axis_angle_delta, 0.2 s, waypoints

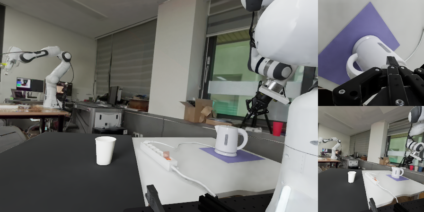R 541 -392 263, 38 25 -89, 48 77 42, 0. Camera -168 338 311, 96 -27 -4, -27 -96 10

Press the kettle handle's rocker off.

position: 1.8 -1.5 -0.5; rotation: 0.64 -0.55 -0.54 2.5
